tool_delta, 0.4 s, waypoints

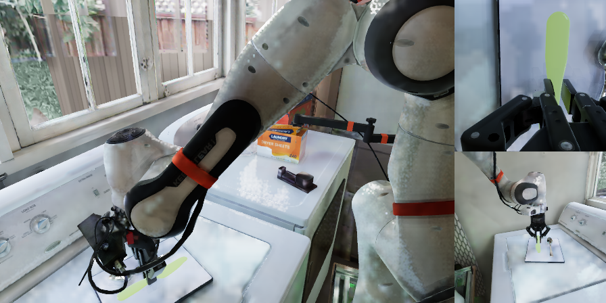R -173 548 486, 0 100 1, -65 0 76, 16. Camera 606, 0 44 90, 100 0 0

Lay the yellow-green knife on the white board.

R501489519501500502484
